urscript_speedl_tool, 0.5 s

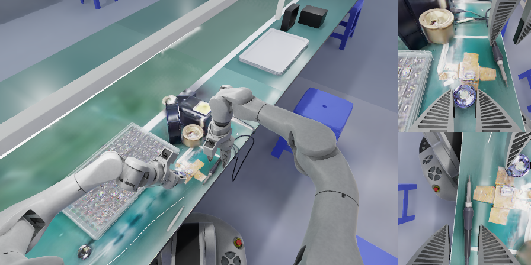R 79 898 635, 0 100 -1, -87 0 50, 54. L -76 912 576, 33 81 49, 83 -1 -55, 42. Camera 951, 0 75 66, 100 0 0

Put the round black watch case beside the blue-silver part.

speedl(in_tool([-0.003, 0.005, -0.005, 0.00, 0.00, 0.00]), a=5) # right
rq_move(137) # right
speedl(in_tool([0.002, 0.001, 0.000, 0.00, 0.00, -0.01]), a=5) # left
rq_move(189) # left
